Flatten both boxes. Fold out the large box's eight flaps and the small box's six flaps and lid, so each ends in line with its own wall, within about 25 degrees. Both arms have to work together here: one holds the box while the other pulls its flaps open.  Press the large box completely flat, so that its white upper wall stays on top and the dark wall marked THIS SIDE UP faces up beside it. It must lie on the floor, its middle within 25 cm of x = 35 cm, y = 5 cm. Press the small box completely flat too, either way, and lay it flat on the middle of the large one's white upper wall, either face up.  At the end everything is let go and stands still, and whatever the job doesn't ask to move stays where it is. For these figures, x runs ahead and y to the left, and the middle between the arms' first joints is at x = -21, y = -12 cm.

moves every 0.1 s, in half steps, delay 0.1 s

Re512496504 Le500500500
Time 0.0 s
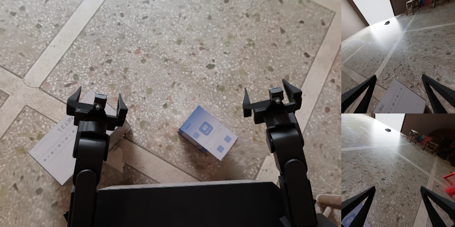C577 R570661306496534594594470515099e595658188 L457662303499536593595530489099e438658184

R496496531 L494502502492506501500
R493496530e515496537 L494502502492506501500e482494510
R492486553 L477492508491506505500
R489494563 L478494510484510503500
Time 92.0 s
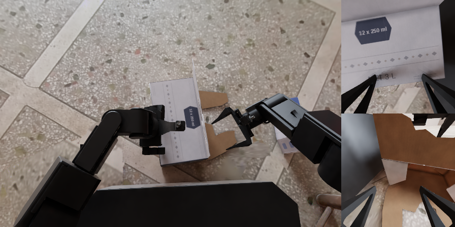C577 R547707276416534458456502590096e601626257 L500698279536593500499501400099e429646228

R498512488 L484512495
R504506492 L485512494
R501498504 L484512495
R499498504 L485512494
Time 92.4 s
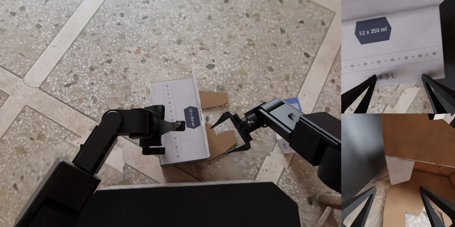C577 R547709273417534457454501589096e600627257 L500698279536593500499501400099e429646228

R500496506 L484512495
R500496506 L484512495
R500496506 L484512495
R499496504 L484512495
L484512495
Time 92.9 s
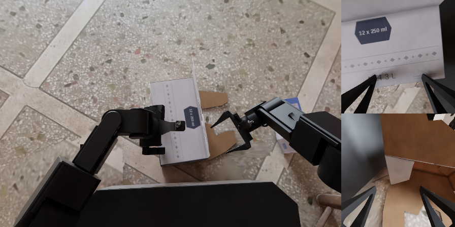C577 R547709274417535456454501589096e600626257 L500698279536593500499501400099e429646228

L484512495
L484512495
L484512495
L484512495
R478508484 L485512494
R458516468 L484514495
R446514459496502506500 L484512495
R448518452494500506500 L484512495
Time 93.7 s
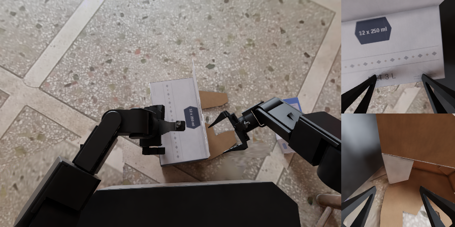C577 R544711273418538458454499589096e600627257 L500698279536593500499501400099e429646228

R454518458496500506500 L484512495
R460510469497500505500 L484514495
R472506478 L484512495
R476506479 L484512495
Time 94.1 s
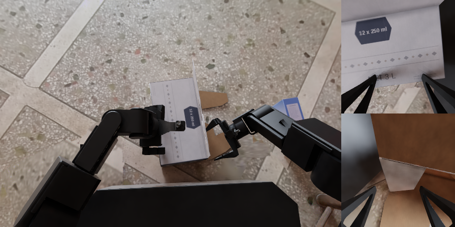C577 R537713268418537457454500589096e598630255 L500698279536593500499501400099e429646228

R476508479 L484512495
R475510475 L484512495
R475508475495502504500 L484512495
R475508477 L484512495
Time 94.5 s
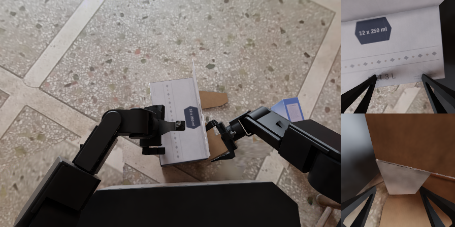C577 R535715267418537457454500589096e597631254 L500698279536593500499501400099e429646228

R478508478 L484512495
R480506479 L484512495
R485504482 L484512495
R489504485 L484512495
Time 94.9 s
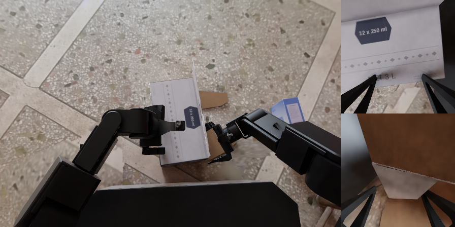C577 R532715265417536457454500589096e596633254 L500698279536593500499501400099e429646228

R491502486 L484512495
R490502484 L484512495
R490504484 L484512495
R490502484 L484512495
R494504487 L484512495
R494500496 L484512495
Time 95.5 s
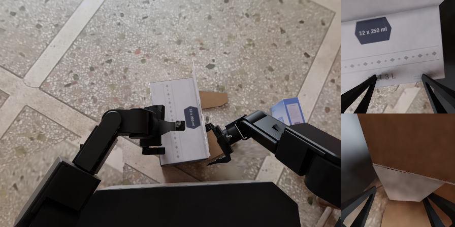C577 R532716264417535457454501589096e596633253 L500698279536593500499501400099e429646228

L484512495
L484512495
L484512495
L484512495
L484512495
R508500491 L484512495
R514500485 L484512495
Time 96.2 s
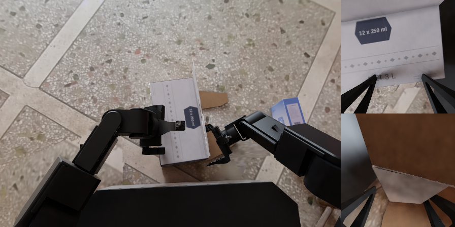C577 R531716263417535457454501589096e596634253 L500698279536593500499501400099e429646228

R530500484 L484512495
R554504492 L484512495
R568506496 L484512495
R566506495 L484512495
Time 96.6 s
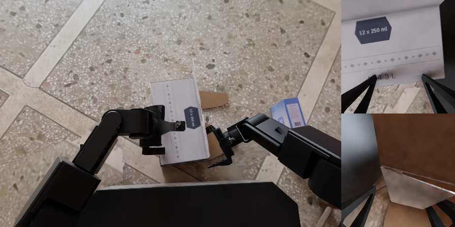C577 R533715262416533458455499589096e599633251 L500698279536593500499500400099e429646228

R563508485502498493495 L484512495
R562510477503498489495 L484512495
R555512475506498481485 L484512495
R545512477509498478485 L484512495
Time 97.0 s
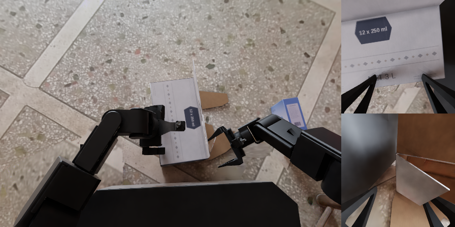C577 R543716261417538459455499589088e606631249 L500698279536593500499500400099e429646228

R532504468508498480485 L484512495
R525500462509498482485 L484512495
R517496469506498492485 L484512495
R511494482499500498485 L484512495
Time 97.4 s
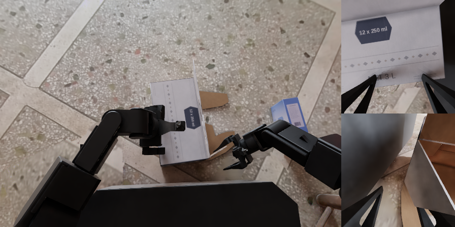C577 R549718255425553461454500589060e614629245 L500698279536593500499500400099e429646228

R535474522500504500485 L484512495
R566452547500506500486 L484512495
R573458575503506495485 L484512495
R555472595506506494488 L484512495
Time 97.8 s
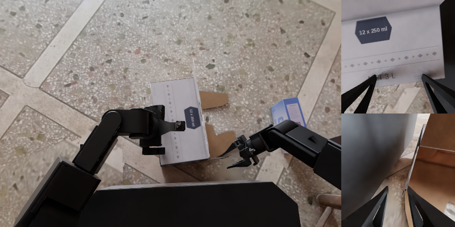C577 R554713258423550461456502590039e617626245 L500698279536593500499500400099e429646228

R527488580505502496494 L484512495
R506500563503506497489e467486541 L484512495
R501506559501510497492e465492535 L484512495
R495504561502522499492 L484512495
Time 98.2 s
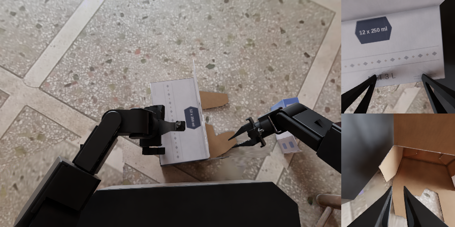C577 R557709273420550466461500592020e615622251 L500698279536593500499500400099e429646228

R484502565503534501500 L484512495
R475496551501538508494 L484512495
R470506531498538507500 L484512495
R468508519498536507495 L484512495
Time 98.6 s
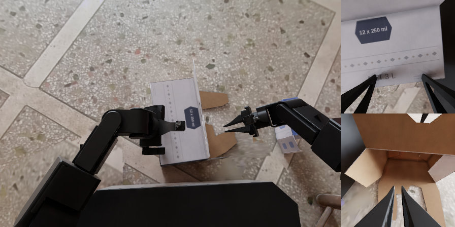C577 R552709284413548486482498598014e613624250 L500698279536593500499500400099e429646228

R467502520499536511500 L484512495
R464496525501536510500 L484512495
R461496522501534510500 L484512495
R460494518502530512500 L484512495
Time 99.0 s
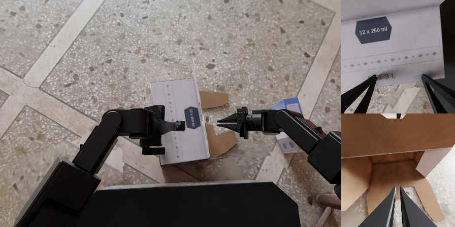C577 R546710289411543511511498599010e615631243 L500698279536593500499500400099e429646228

R465494514501524510500 L484512495
R472494511500520506500 L484512495
R484496508499510504500 L484512495
R486496503501508504495 L484512495
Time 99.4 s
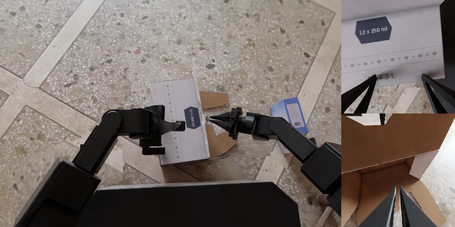C577 R540710293412539527529499596010e614636237 L500698279536593500499500400099e429646228

R488498508501512502495 L484512495
R484498503499512504500 L484512495
R482500504499510504500 L484514495
R481496506499510504500 L484512495
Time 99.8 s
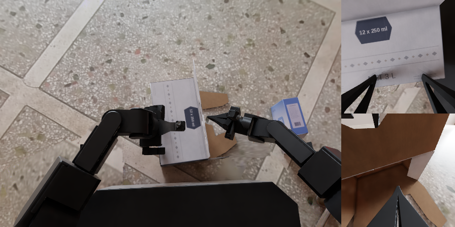C577 R538709295414537534537499593000e613638234 L500698279536593500499500400099e429646228

R485496507501510504500 L484512495
R490498501 L484512495
R494500496 L484512495
L484512495
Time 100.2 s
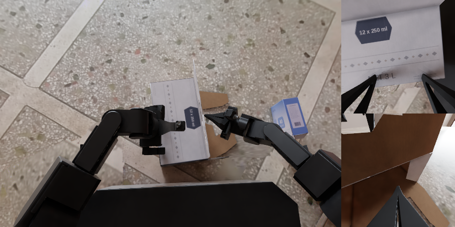C577 R536709296415535539542500591000e612640233 L500698279536593500499500400099e429646228

L484512495
L484512495
L484512495
L484512495
L484512495
L484512495
L484512495
L484512495
L484512495
L484512495
R477512512 L484512495
R454522522 L484512495
R443524525 L484512495
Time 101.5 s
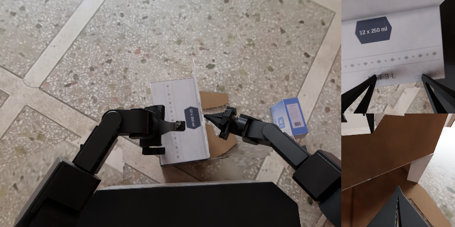C577 R534710296415534540542500591000e610641233 L500698279536593500499500400099e429646228

R452512533502500499500 L484512495
R473512532 L484512495
R481516525 L484512495
R484512516 L484512495
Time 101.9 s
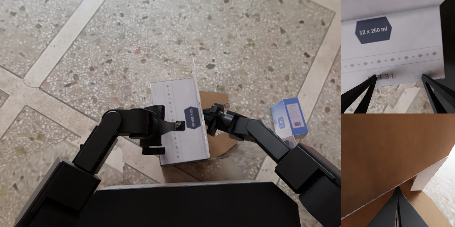C577 R525713300415533540543501590000e601643238 L500698279536593500499500400099e429646228

R484506516 L484512495
R486504515 L484512495
R487504517 L484512495
R482502516 L484512495
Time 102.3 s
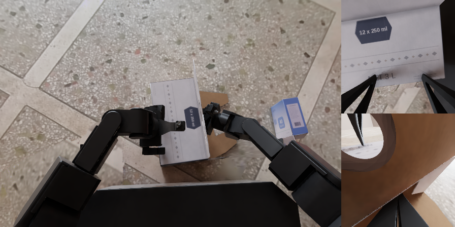C577 R522714301415534540543501590000e597644240 L500698279536593500499500400099e429646228

R484504516 L484512495
R485504518 L484512495
R489504516 L484512495
R494500513 L484512495
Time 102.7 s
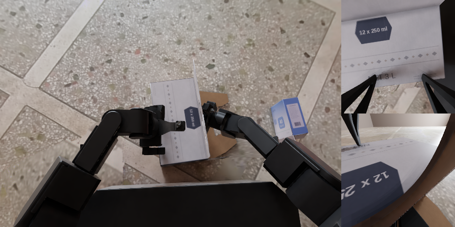C577 R520716303415533540543501590000e594644241 L500698279536593500499500400099e429646228

R497498509 L484512495
R498498507 L484512495
R497498509 L484512495
R496498508 L484512495
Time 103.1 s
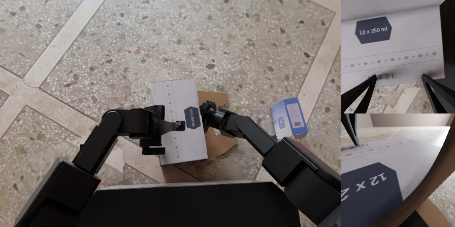C577 R519716303415534540543501590000e593644242 L500698279536593500499500400099e429646228

R496496508 L484512495
R497496503 L484512495
L484512495
L484512495
